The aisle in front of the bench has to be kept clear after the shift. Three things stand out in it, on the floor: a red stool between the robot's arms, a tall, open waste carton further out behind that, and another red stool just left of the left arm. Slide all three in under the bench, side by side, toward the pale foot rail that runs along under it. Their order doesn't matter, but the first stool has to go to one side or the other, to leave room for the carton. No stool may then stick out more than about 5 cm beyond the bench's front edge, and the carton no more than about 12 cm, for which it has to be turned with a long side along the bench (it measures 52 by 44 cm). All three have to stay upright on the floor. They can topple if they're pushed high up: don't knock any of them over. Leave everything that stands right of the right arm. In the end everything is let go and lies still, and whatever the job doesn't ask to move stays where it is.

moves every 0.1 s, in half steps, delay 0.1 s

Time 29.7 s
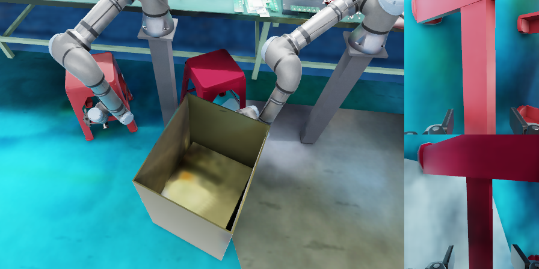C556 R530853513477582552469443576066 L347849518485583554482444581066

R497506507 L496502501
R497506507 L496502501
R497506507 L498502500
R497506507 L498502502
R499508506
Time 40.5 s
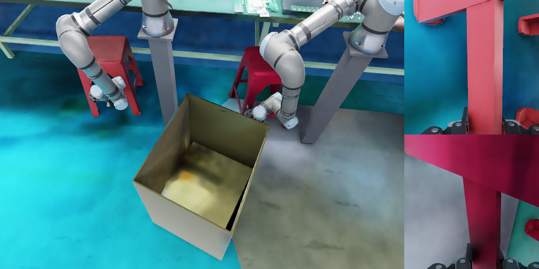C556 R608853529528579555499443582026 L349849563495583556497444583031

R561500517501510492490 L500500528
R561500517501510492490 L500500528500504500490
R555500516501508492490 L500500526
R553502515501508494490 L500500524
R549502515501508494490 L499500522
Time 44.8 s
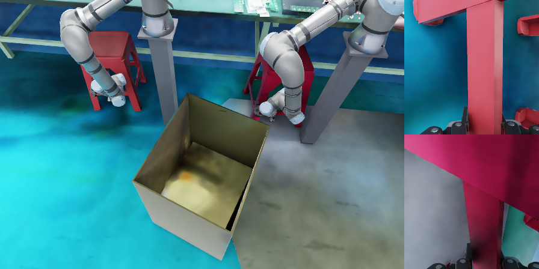C556 R629853535542576550505443582026 L349849574498583556502444583031

R540500514499506496490 L502500526
R545500516499508496490 L502500528500504500490
R547500517499508496490 L502500528
R547500517499508496490 L502500530
R541500516499506496490 L502500526500504500490
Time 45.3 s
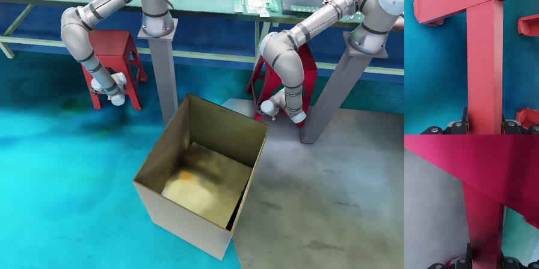C556 R635853537545575549507443582026 L349849578498583556503444583031

R541500516499506496490 L502500526
R541500518499506496490 L502502528
R543500520499506496490 L502502528500504500490
R544500522500506498490 L502502530
R546500522500506498490 L504502530500504500490
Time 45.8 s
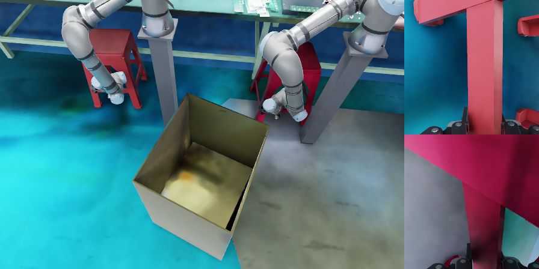C556 R641853539548574547509443582026 L349848581499583556504444583031

R546500522500506498490 L504502530
R546500522500506498490 L504502530500504500490
R539500521 L504502526
R538500523 L504502526502504498490
R538500525500504498490 L504502528
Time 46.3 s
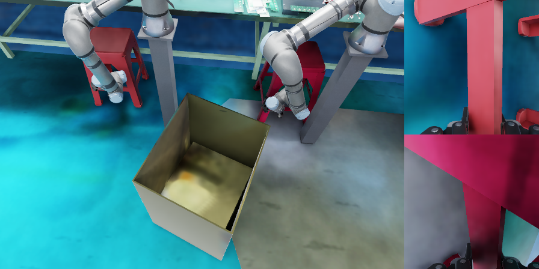C556 R648853543550574546510443581026 L349848585500583556505444583031

R538500527 L504502528502504498490
R541500528 L504500530
R541500528500504500490 L504500530500504500490
R541500528 L504500530
R541500528 L502500530500504500490
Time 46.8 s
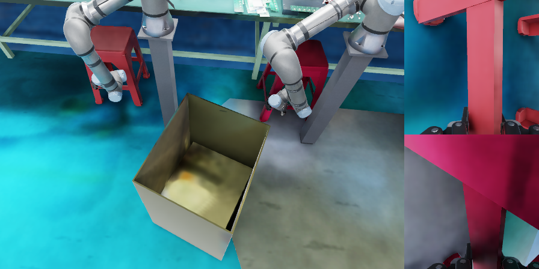C556 R653853546551574545511443581026 L349848589501583556506444583031

R536500525500504500490 L502502526
R532500526 L502502526
R528500526 L503502524500504500490
R524500525 L503502522
R522500525 L505502520
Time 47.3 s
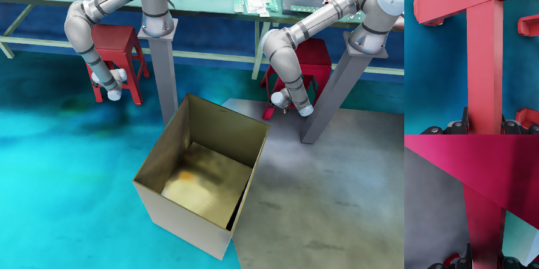C556 R658853550552574544513443581026 L349848593502583556508444583031

R520500523 L505502518
R519500521 L505502518
R517500518500502500490 L504502516
R514500516 L502502516500502500490
R514500514 L502502514
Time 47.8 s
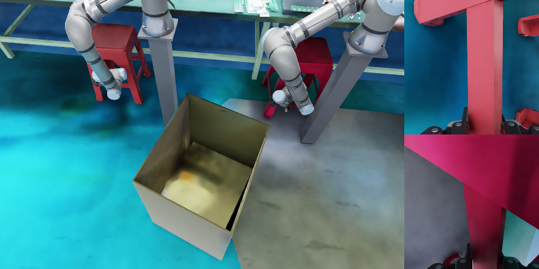C556 R661853553552574543513443581026 L349848595502583556509444583031

R512500514 L502502514
R512500512 L504502512
R510500513 L503502510
R510500511 L503502510502502498490
R507500509 L503500508
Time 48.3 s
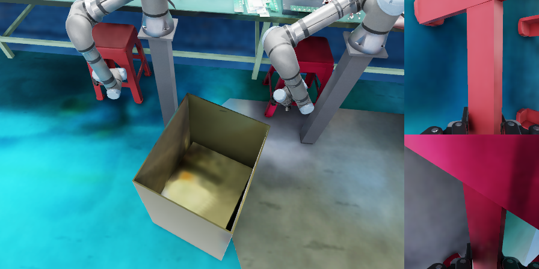C556 R663853555552574543514443581026 L349848597502583556509445583031

R507500509 L503500508
R507500507 L503500508
R507500507 L501500508
R507500507 L501500508
R505500507 L499500508
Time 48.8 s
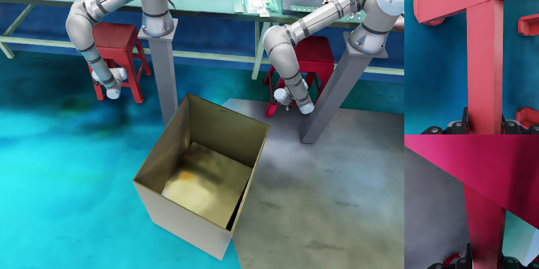C556 R664853556552574543514443581026 L350849597503583556509444582031

R505500507 L501500508
R505500507 L501500508500502500490
R505500507 L501500508
R505500507500502500490 L501500508
R505500507 L501500506
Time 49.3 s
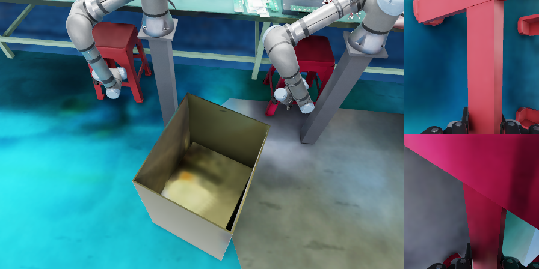C556 R665853557552574543514443581026 L350849598504583556509444582031

R505500505 L499500506
R503500504 L499500504
hold
hold
hold
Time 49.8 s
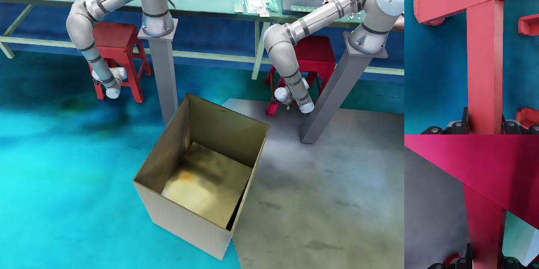C556 R666853558553574542515443581026 L350849599504583556510444582031

hold
R498502500500500500540 L500502502500500500536
R498504500500500500540 L500504500500500500536
R498506500500500500540 L500504500500500500536
R500506500500500500540 L500506500500500500536
R487470469500500500533 L502468471500500500534
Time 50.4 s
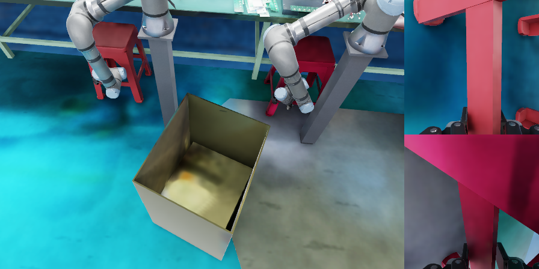C556 R666853558553573542515443581041 L349849599504583556510444582041

R475432437500500500518 L504428445500500500518
R462396408 L504394417
R450374390 L501370399
R459398411 L502394417
R456392409501504504500 L503392413498496498500
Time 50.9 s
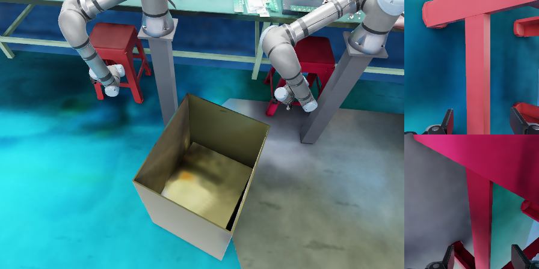C556 R662843550553573543514443581066 L350838591504583556510444582067

R454388408501508506500 L505388408496494499500
R449374398501514508500 L507378396492488497500
R444362391501520510500 L508368386489486496500
R455392414501516508500 L507396410492488497500
R455388414501518510500 L507394406491486495500
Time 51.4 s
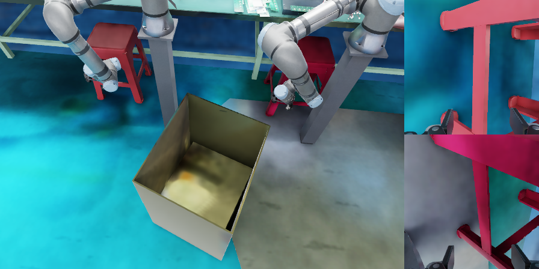C556 R655826536553575541520443579066 L350821577502584554506446584067

R453384412501520510500 L508392402491484495500
R448370405502524512500 L508382392489482496500
R443358399502528514500 L511372381487480494500
R456388420502522512500 L509400408489484496500
R456384420502522512500 L510398404489482496500
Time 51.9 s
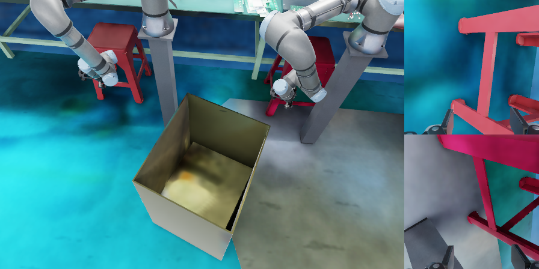C556 R647808523553577536532443576066 L351804562500587550498450587067

R456380418502524512500 L512394401489482494500
R451366410502526514500 L512384389489480494500
R447354403500530516500 L513374381487478494500
R458384423500524512500 L512402405489482494500
R460380421500526514500 L514400403489480494500
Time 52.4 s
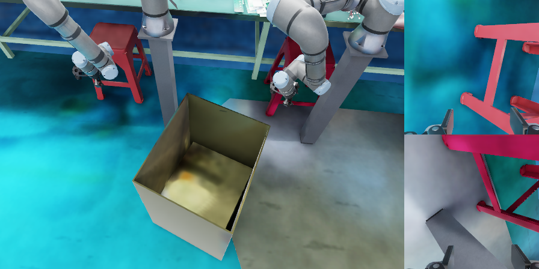C556 R640790510551580530545445570066 L352787547498589545488455589067

R460376419502526514500 L514396399489480494500
R457362411502530516500 L514386389487478494500
R456350403502532516500 L515376381487476492500
R467382424502526512500 L514402405489480494500
R468378422502526514500 L514400403489480494500
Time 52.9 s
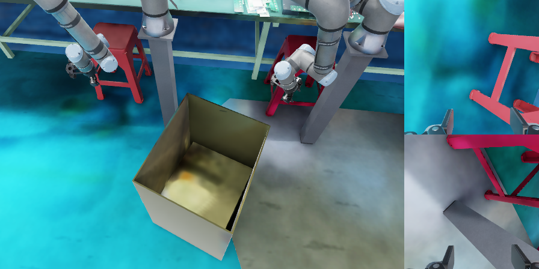C556 R634770498549584524559448562066 L353771531496592539477461589067

R470374419502528514500 L516396401487480494500
R469360412502532516500 L516386389487476492500
R468348404503534518500 L517376380485474492500
R477380425502528514500 L514404405489480494500
R480376420502528516500 L514400403489480494500
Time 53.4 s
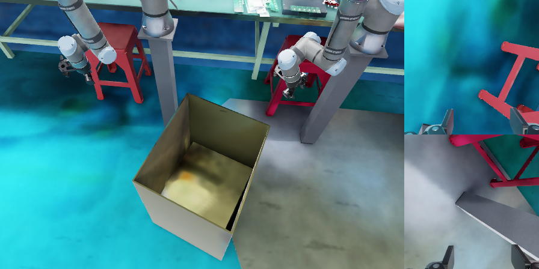C556 R628751486545587518571453551066 L355755515495594532466468588067

R484372417500530516500 L516396401487478494500
R487358409501534518500 L516386390487476492500
R490346400501536520500 L517376380485474492500
R495380422502528514500 L515402407489480494500
R498416444501520510500 L513432435491486495500
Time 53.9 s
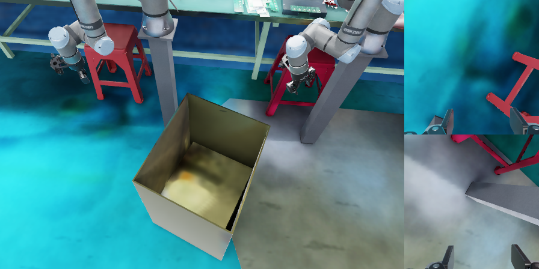C556 R625731473540591512583459538066 L356739500494597525455475586067

R501450467501512506500 L509460462495492497500
R501474482500506502500 L507482481498496498500
R501488490 L505492491
R501494494 L503496495
R501496496
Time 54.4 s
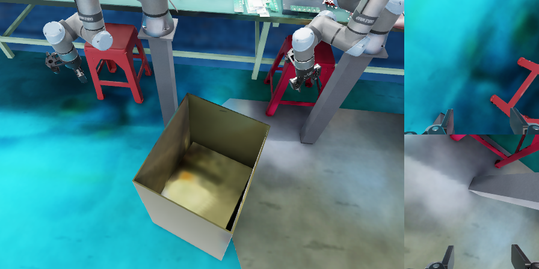C556 R625723468537592510587462532066 L357732494495597523450478584067

hold
hold
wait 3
R491504495500502502500
R472508476503506504500
R442514446505512509500
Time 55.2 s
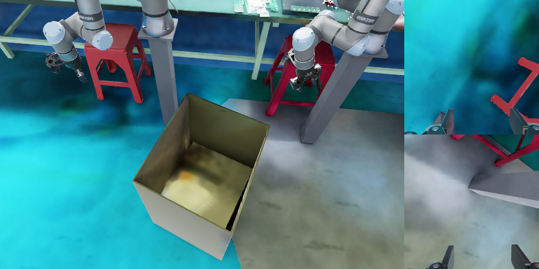C556 R625723467537592509587462532066 L357732493495597522450478584067

R408520410508520513500
R374526371511528519500
R345530335512538525500
R320532302512544529500
R357526339509536523500
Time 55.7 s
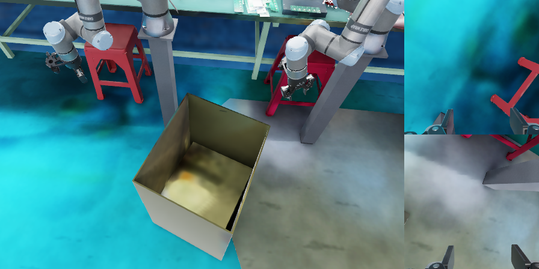C556 R610725452531595509592468521066 L357732493495597523450478584067

R348526320510542525500
R342526303508546527500
R376520340505538521500
R364520316504542526500
R362518300504546528500
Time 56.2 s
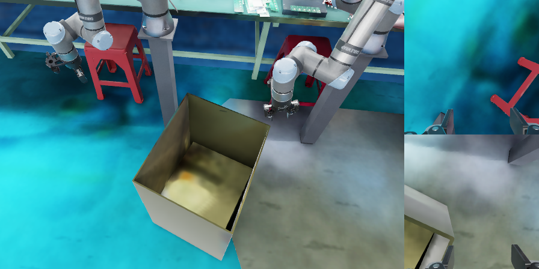C556 R587729425520598508598480499066 L357732494495597523450478584067

R352518277502552530500
R385514321501544524500
R391512320499544522500
R400508325497544523500
R404506324495544521500
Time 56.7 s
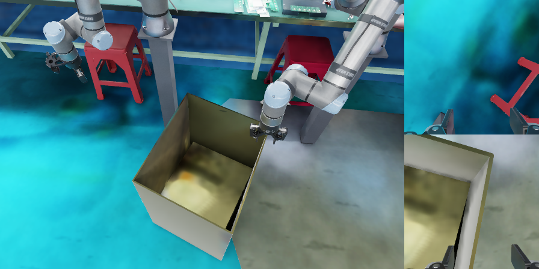C556 R568731396508600505597493476066 L357732494495597523450478584067

R413506335495542521500
R429504359494538517500
R450504394496528513500
R470502432497520508500
R484502462499512504500
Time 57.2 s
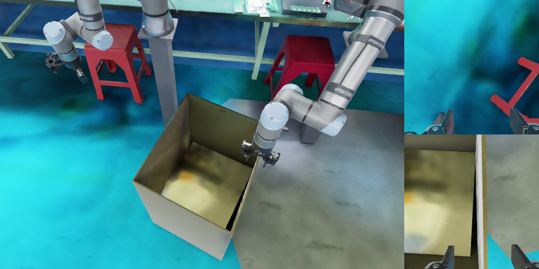C556 R555732373499600502590502457066 L357732494495597523450478584067

R491502481500506502500
R497504492
R500504498
hold
hold
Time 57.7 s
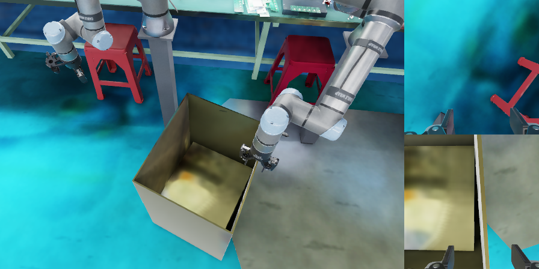C556 R554732369498600501589503454066 L357732493495597523450478584067

hold
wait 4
R498510502
R497522505
R495534507
R493542509
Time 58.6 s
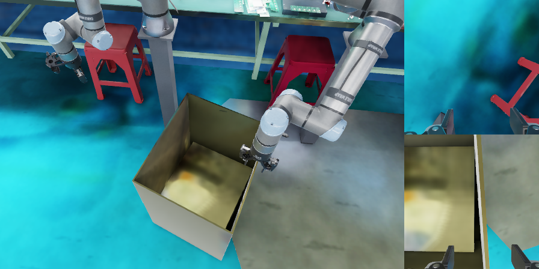C556 R554733369498600502589503454066 L357732493495597523450478584067

R491544509498498500500
R491546509
R491544509
R493536507
R493534505
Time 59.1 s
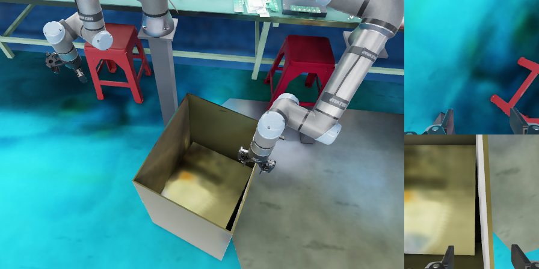C556 R553740371498600502589503454066 L357732493495597523450478584067

R494530503
R494530503
R496528501
R496526501
R496524501
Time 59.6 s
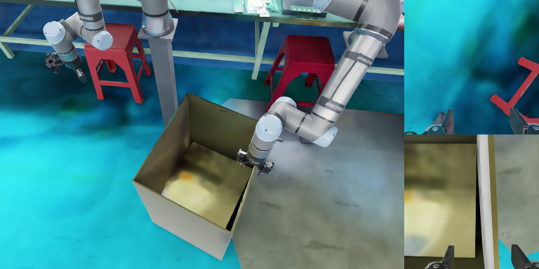C556 R553745372498600501589503454066 L357732493495597523450478584067

R496522501
R496520501
R496518501
R496516501
R498514500
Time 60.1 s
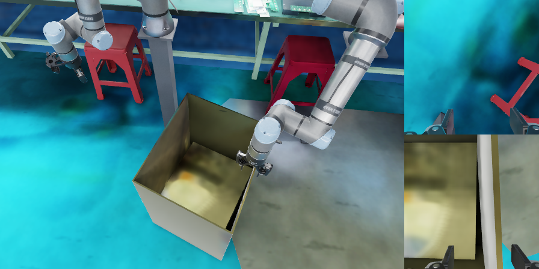C556 R552748372498600501589503454066 L357732493495597523450478584067

R498512500
R498512500
R498510500
R498510500
R498508500
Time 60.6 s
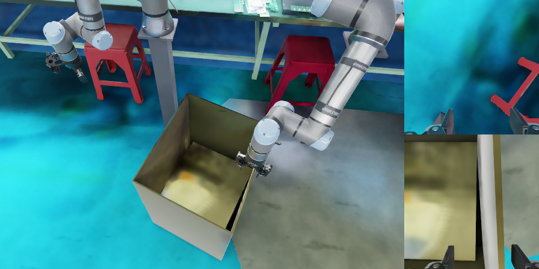C556 R552750372498600501589503454066 L357732493495597523450478584067

R496508501
R496508501
R496508501
R498508500
R498508500
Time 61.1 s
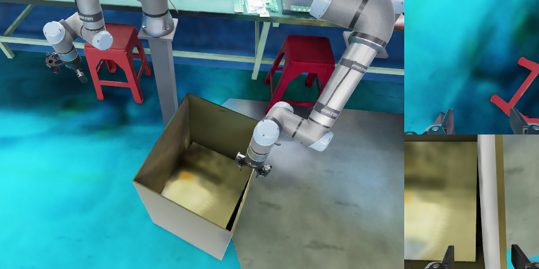C556 R552751372498600501589503454066 L357732493495597523450478584067

R498508500
R498508500
R498506500
R498504498
hold
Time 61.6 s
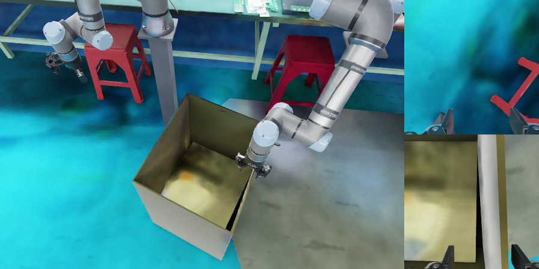C556 R552753372498600501589503454066 L357732493495597523450478584067

hold
hold
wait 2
R498498502500498500460
R496498503500498500460
R496498503500498500460
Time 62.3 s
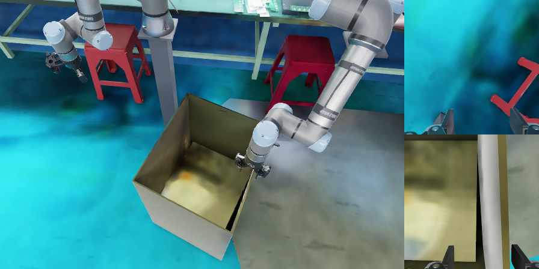C556 R552753372498600501589503455066 L357732493495597523450478584067

R496496503
R496496503500500500460
R496496503500500500463
R496496503502500500473
R496494501500500500473
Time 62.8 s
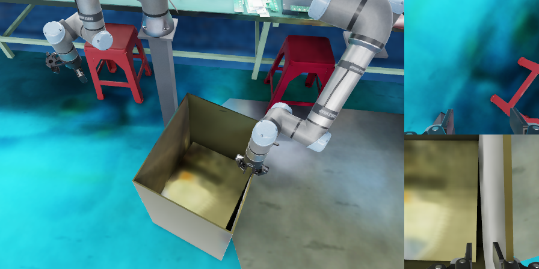C556 R551753372498600501589503455021 L357732493495597523450478584067

R490478485500504500485
R485462470500510502492
R490462459500512502492
R497464450500512502492
R504468445500510502492
